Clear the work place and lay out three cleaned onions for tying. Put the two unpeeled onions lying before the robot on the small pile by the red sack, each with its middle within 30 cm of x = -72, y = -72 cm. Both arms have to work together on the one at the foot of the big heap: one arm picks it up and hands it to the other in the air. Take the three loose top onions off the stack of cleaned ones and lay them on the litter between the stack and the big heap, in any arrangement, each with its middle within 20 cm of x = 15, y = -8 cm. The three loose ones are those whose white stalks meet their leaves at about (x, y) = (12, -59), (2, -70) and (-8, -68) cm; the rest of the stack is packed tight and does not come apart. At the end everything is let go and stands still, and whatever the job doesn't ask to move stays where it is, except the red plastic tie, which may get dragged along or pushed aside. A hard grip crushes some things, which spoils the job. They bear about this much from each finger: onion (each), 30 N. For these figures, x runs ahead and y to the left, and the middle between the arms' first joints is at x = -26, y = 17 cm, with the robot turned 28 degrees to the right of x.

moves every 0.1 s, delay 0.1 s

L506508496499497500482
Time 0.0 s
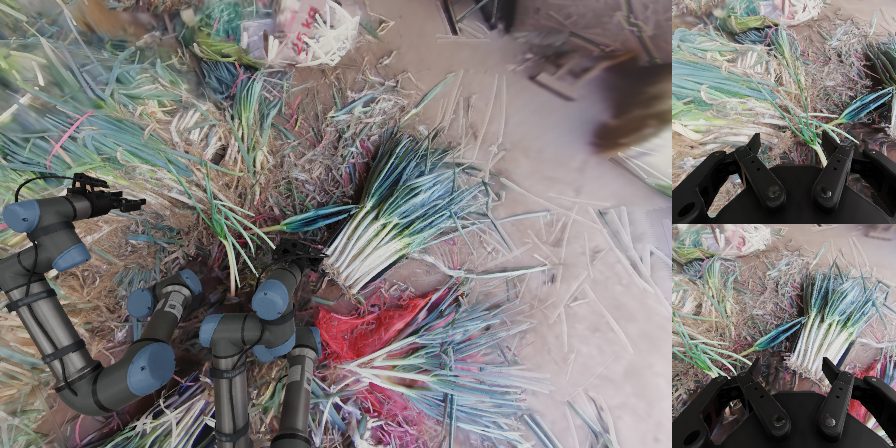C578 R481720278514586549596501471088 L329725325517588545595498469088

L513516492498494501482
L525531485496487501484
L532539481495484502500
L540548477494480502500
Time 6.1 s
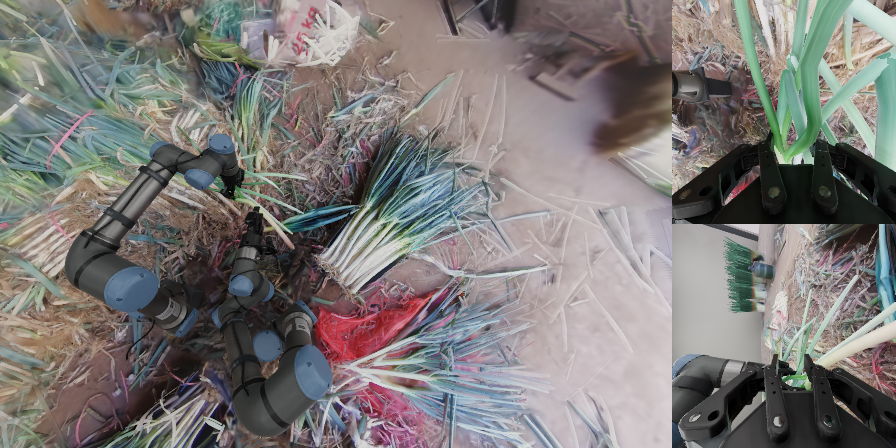C578 R430754321506534594497594467041 L402773348483595472531532590049

R491528516509510513500 L536486532492483500500
R493522511506508510500 L527490523494487500500
R497509505503503505500 L512496510497494500500
R498504503 L506497505
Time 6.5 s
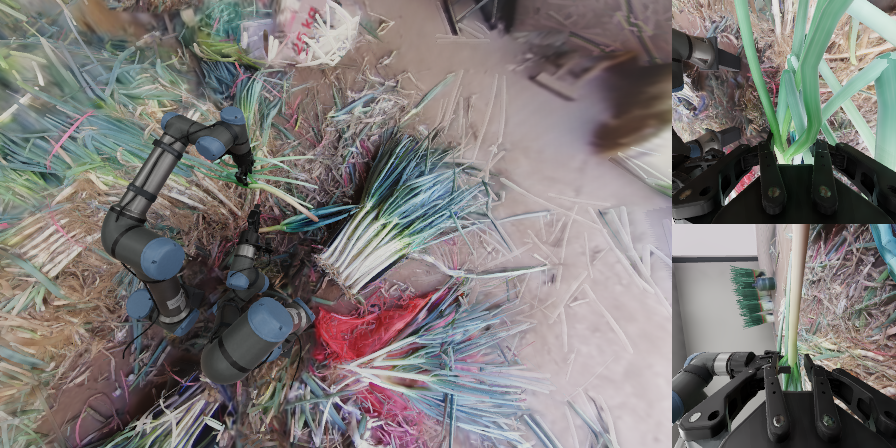C578 R427762326513526596481595476041 L413769357489592461515540590049

hold
hold
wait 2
R501504510
R503507521499500500500
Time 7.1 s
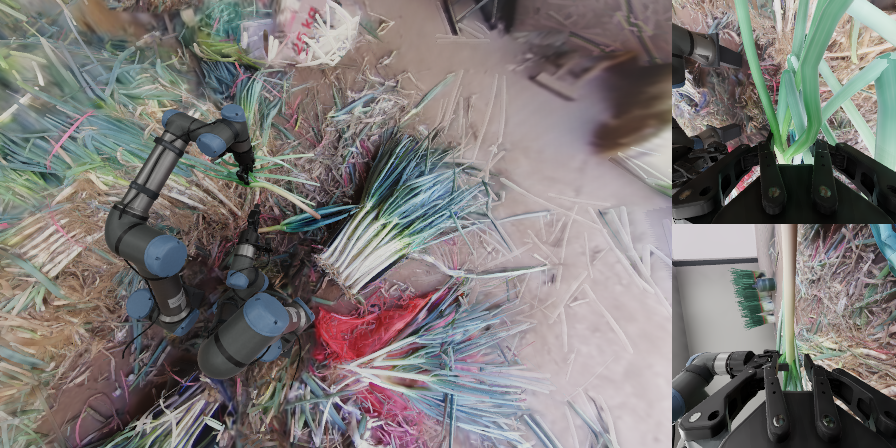C578 R427762327512526596481595477041 L413769357489592461515540590049

R505511533498501500500
R505511538497501500500
R505513540497500500500
R505513540
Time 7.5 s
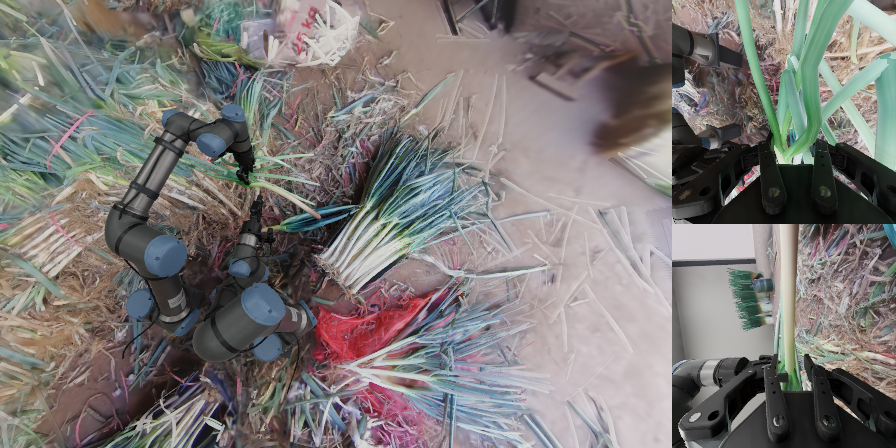C578 R429766340513529595481595474041 L413769357489592462515540591049

R505511533498500500500
R503508526
R502506517
R502506514
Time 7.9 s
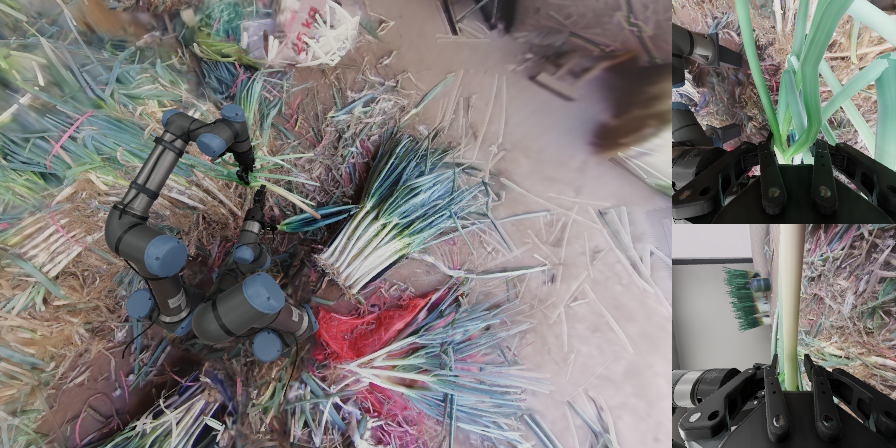C578 R430770350513530594481594472041 L413769357489592462515540591049

R501503507
R501501503
R500500500500500500478
R500500499500500500478
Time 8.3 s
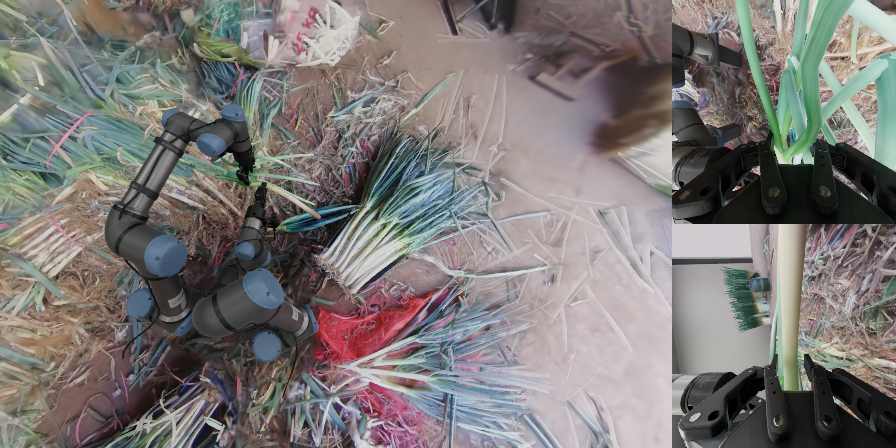C578 R431770352513530594481594472040 L413769357489592462515540591049

R500500499500500500479
R500500499500500500495
hold
hold
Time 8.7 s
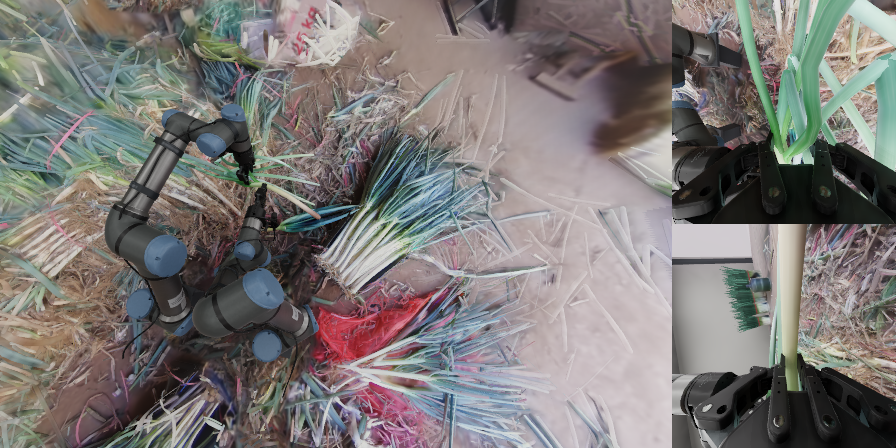C578 R431770352513530594481594472019 L413769357489592462515540591049

L500500500500500500519
L500500500500500500519
L500500500500500500518
L500500500500500500505
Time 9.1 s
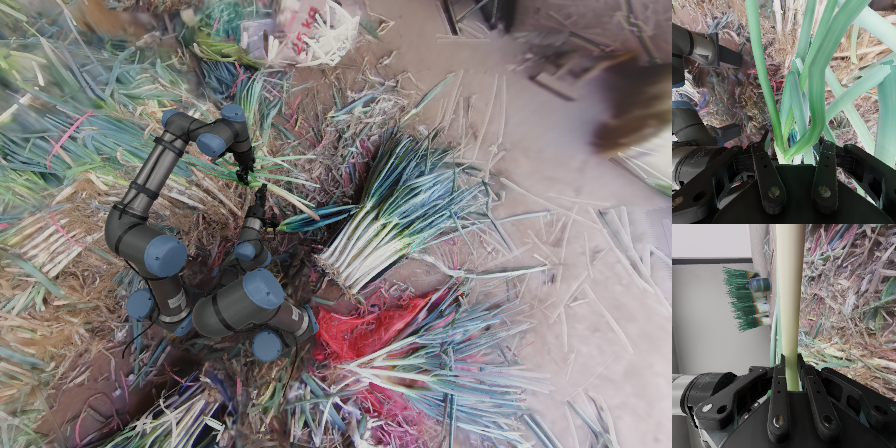C578 R431771352513530594481594472019 L413769357489592462515540591068

L501490505503500500500
L502481509505500499500
L502462514510503498500
L501452515513506497500
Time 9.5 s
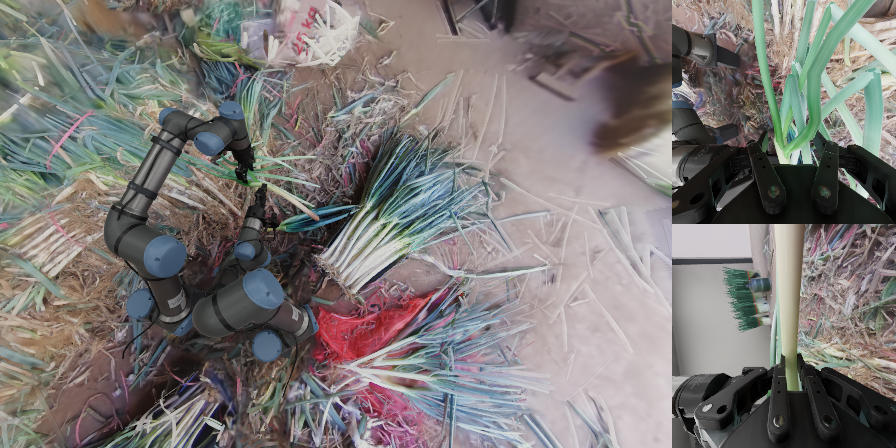C578 R431770352513530594481594472019 L414763360490594467516534593068

L494448511516514497500
L488454504516519497500
R510498495500503501500 L482463496516523498500
R520496489500506501500 L481467494515523498500
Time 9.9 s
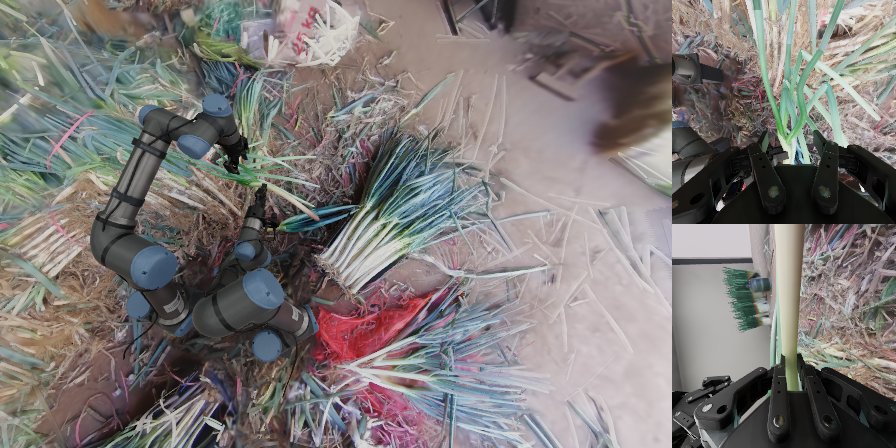C578 R431770351513530594480594472019 L410745363489599489536514592068

R541493477500511501500 L477471491514523499500
R553491470499515500500 L473472491513524499500
R566489463499519501500 L462474488512524499500
R569488461500521501500 L454475487512525499500
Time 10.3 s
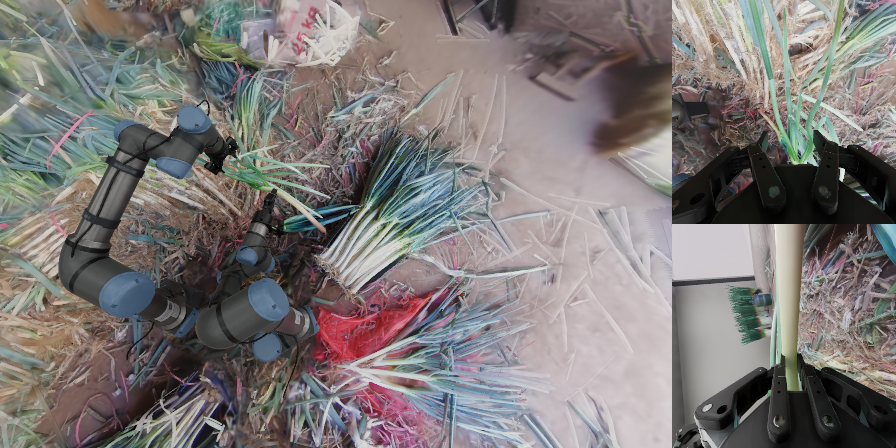C578 R448767342529531590475594475019 L400734359491599510562498578068

R573488459500522501500 L444477484511524499500
R572489458500522501500 L439479483511524500500
R571489456500523501500 L435482482509522500500
R570491455500523501500 L434485482508521500500
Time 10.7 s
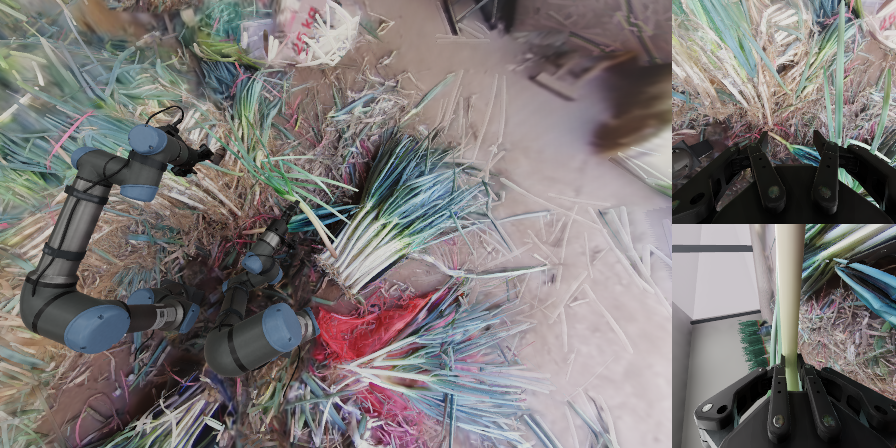C578 R474763327552532579468593484019 L379726353497597525583488555068

R570491453500524501500 L433487482507520500500
R570492453500523501500 L433489482507519500500
R568493450500524501500 L438491483506517501500
R567495449499524501500 L443492485505515501500
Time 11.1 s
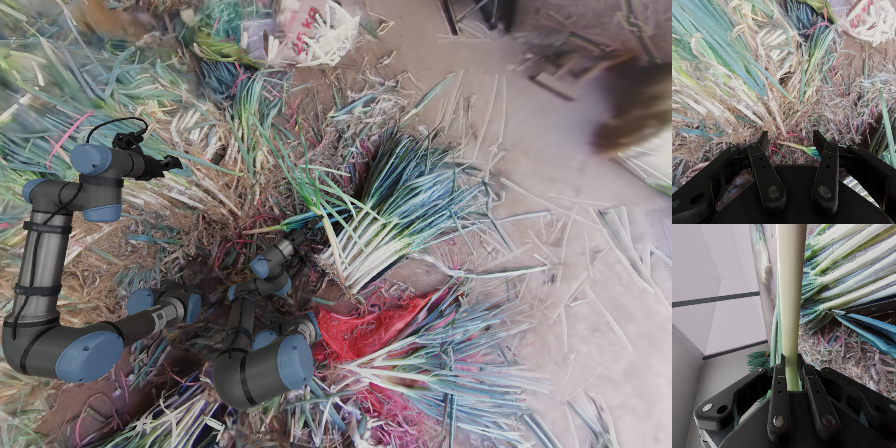C578 R499760310572533561463593494019 L355721347504594534593484533068

R565496447500524501500 L458494489504511501500
R564497446500524501500 L469496492503508500500
R562498444500524500500 L486500496501504500500
R561499442500524501500 L494501498
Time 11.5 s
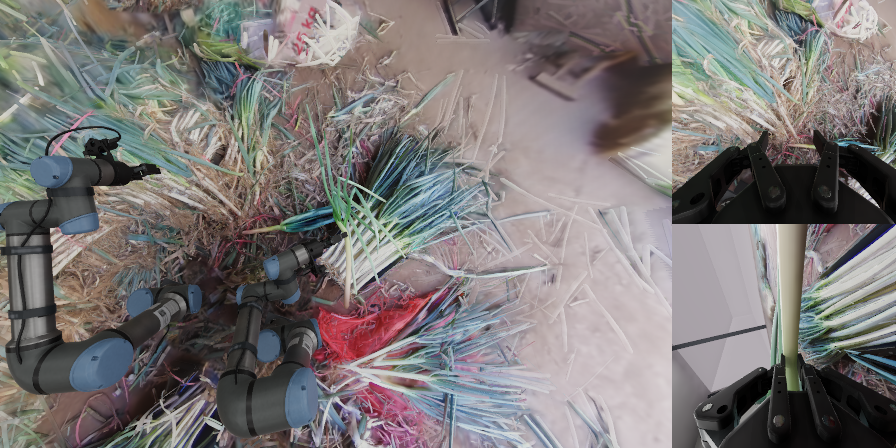C578 R522759290587534536462592505019 L342719344507592538596484521068

R559501441500524501500 L501502500
R557502440500524501500 L500502500
R554505437500524500500 L500502501
R552507435500524500500
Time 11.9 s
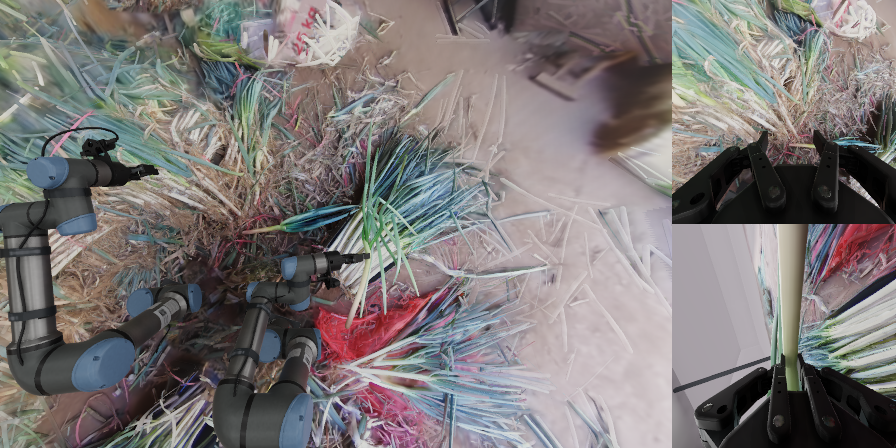C578 R543760268593535509464592516019 L342719344507592537597484521068

R549510433500524501500
R547511432500524501500
R543514430500523501500
R540517429500523501500
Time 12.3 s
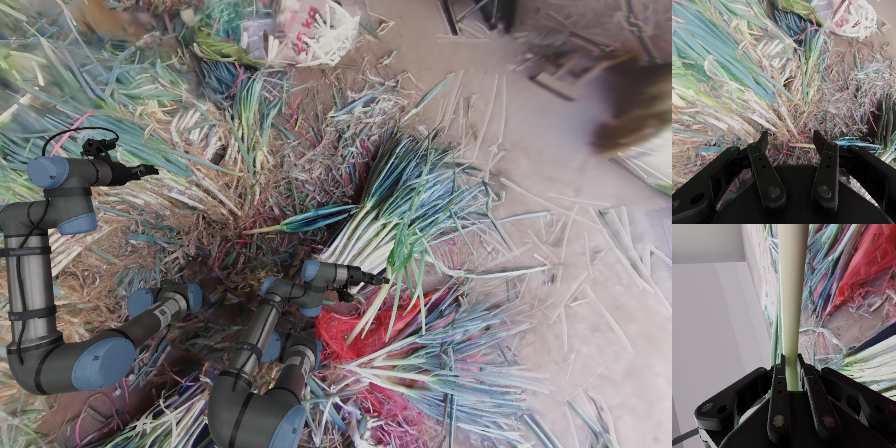C578 R560764244591536481469591527019 L342719344507593537597484521068

R535519428500522500500
R532521427500522500500
R527524425500522500500
R525525425500522501500
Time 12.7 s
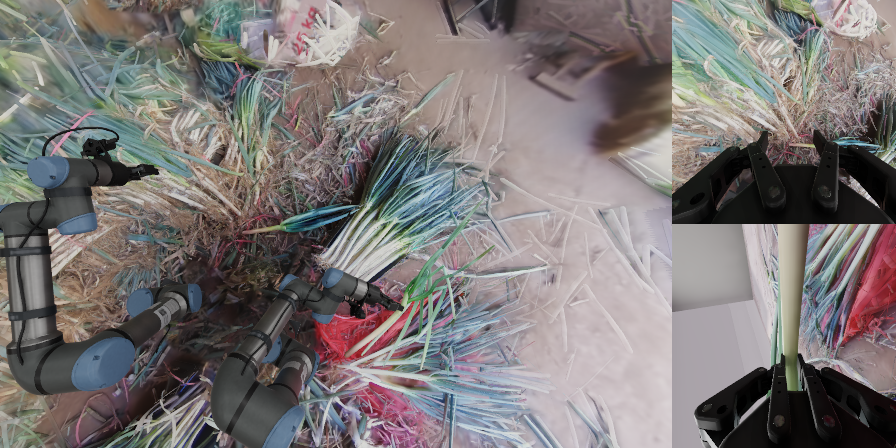C578 R572771217582536457478591534019 L342719344507593537597484521068

R519528425500521501500
R516529425500520501500
R513531424501520500500
R512531424501520500500
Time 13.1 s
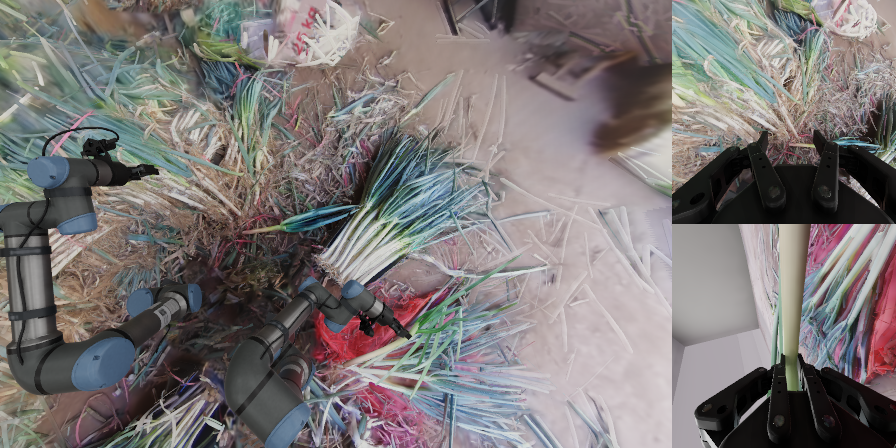C578 R578781190568537437486591539019 L342719344507593537597484521068

R511532424500520500500
R511532424500520501500
R511532424500520501500
R511532424501520500500
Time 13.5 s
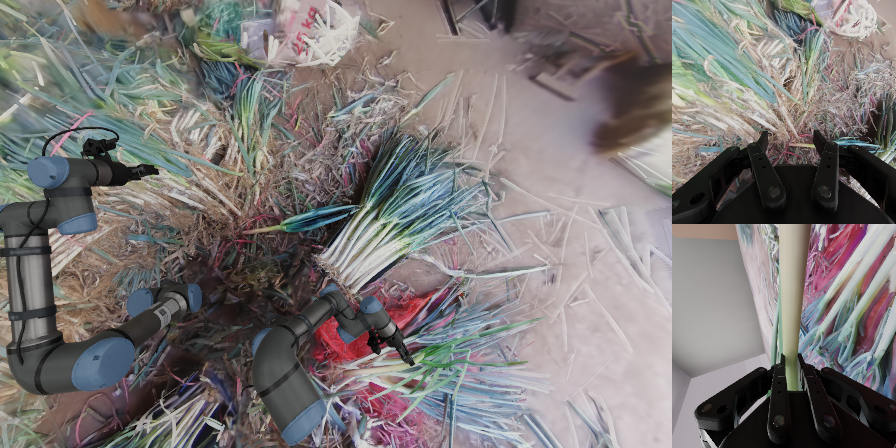C578 R582792163550538422496591542019 L342719344507593537597484521068

R510533425500520500500
R511533425500520500500
R510535428500518501500
R510537430500517501500
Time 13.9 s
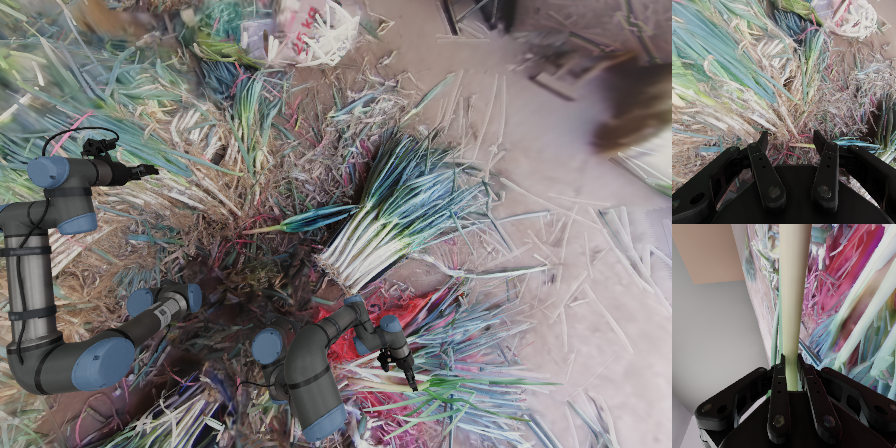C578 R586803136530538412507591542019 L342719344507593537597484521068

R507539446501513501500
R505540460500510500500
R502541478500505500500
R501541484500504500500
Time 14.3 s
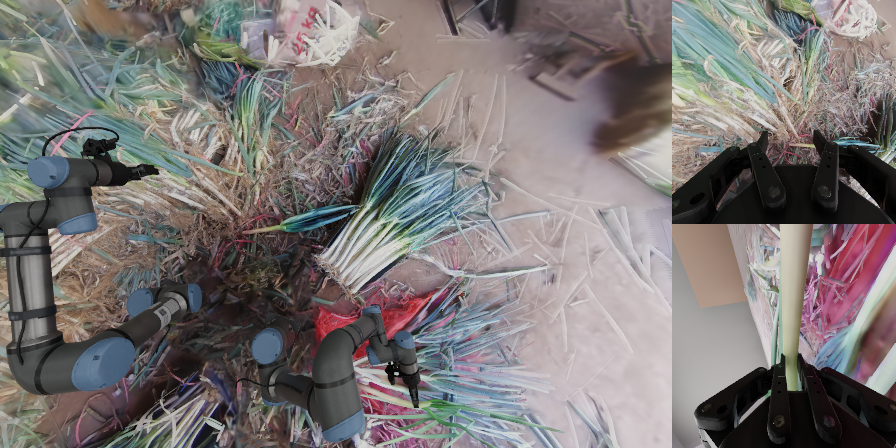C578 R588818120518539409512590541019 L342719344507593537597484521068

R500540491
R500541494
R500537498
R499533499
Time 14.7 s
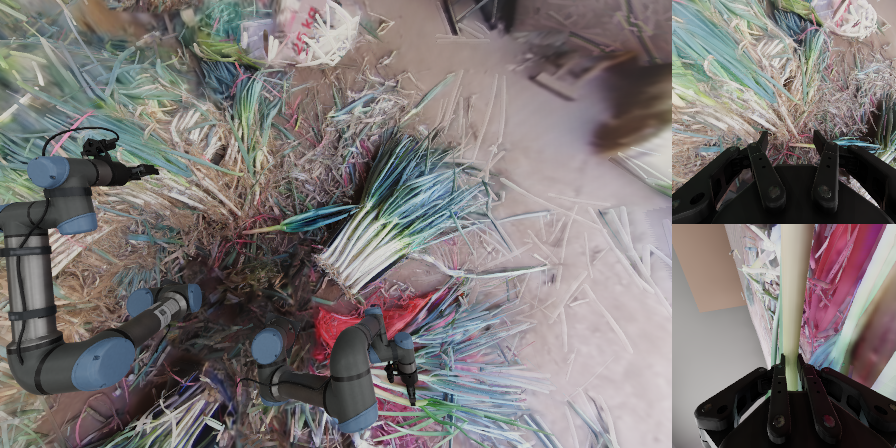C578 R589831118516539409513590541019 L342719344507593537597484521068

R499519499
R499509499
R500501499500500500524
R499501499500500500524
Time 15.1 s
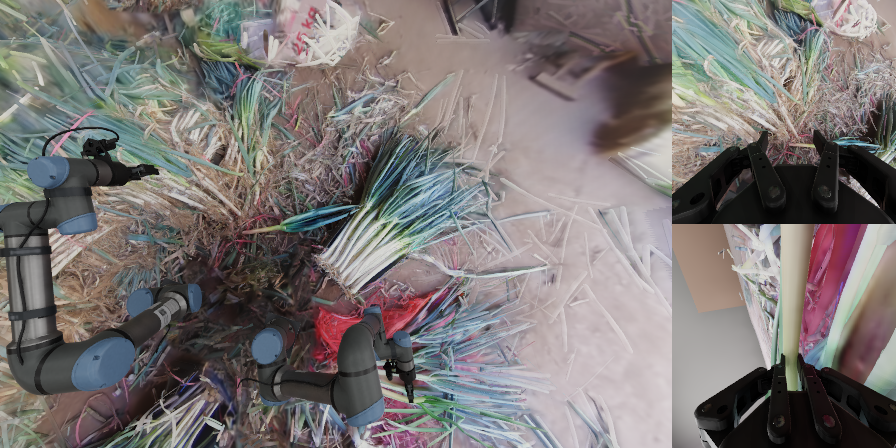C578 R589836118516539409513590541019 L342719344507593537597484521068

R499501499500500500523
R499502499500500501510
hold
hold
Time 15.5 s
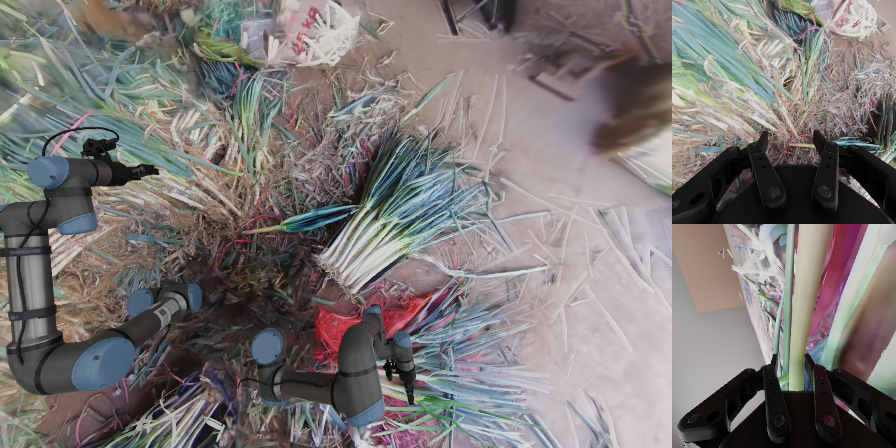C578 R589836118516539409513590541042 L342719344507593537597484521068

hold
hold
R498495510
R496490521
R495475532
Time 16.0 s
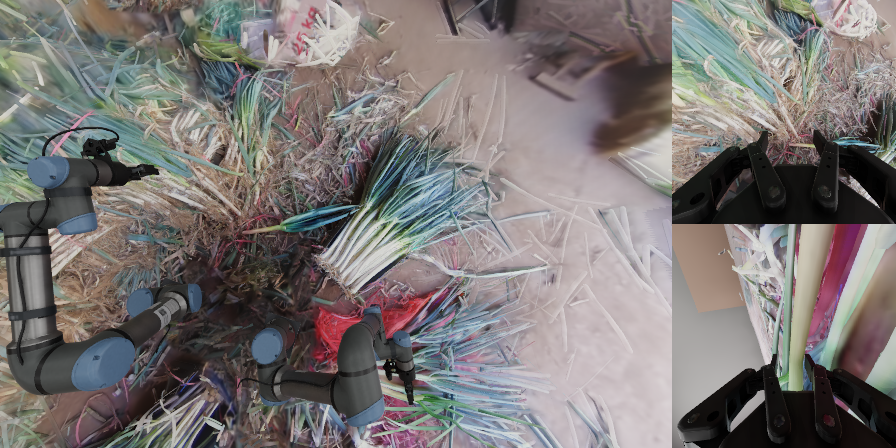C578 R588835120515539409512590541042 L342719344507593537597484521068

R495464535
R496446530
R497435524
R496432530501494502500
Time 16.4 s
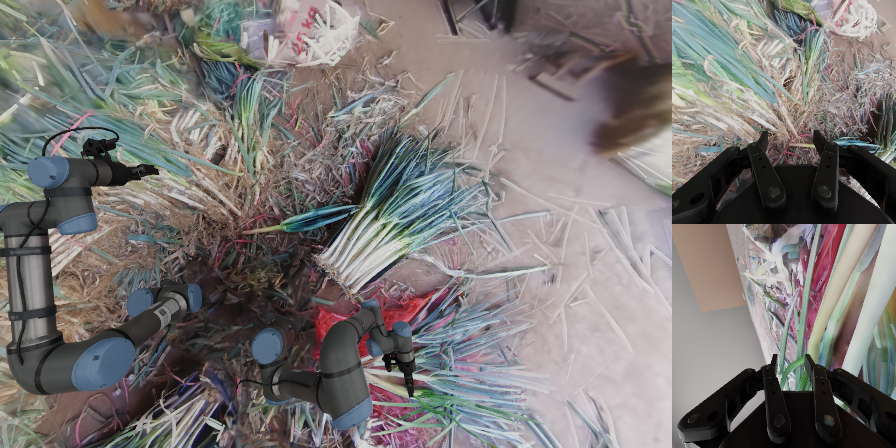C578 R586819131515539409512590541042 L342719344507593537597484521068

R493436541502489504500
R490449557503481508492
R489456564503478509492
R487465572504475511492
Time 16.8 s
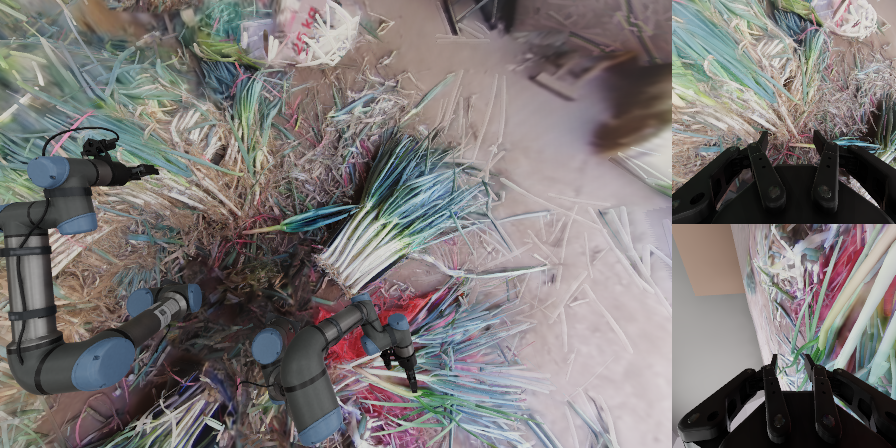C578 R583799149529544415496590544035 L342719344507593537597484521068

R487466574504474511500
R486469575504473512500
R485470575504473512500
R481473574504473511500
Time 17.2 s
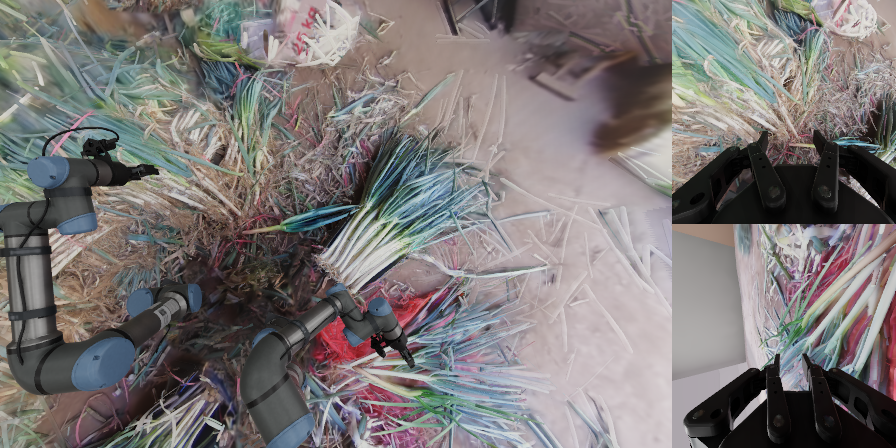C578 R578787176548553430469585543035 L342719344507593537597484521068

R477476574504473511500
R471481573503473510500
R468483573502474510500
R463487572501474510500
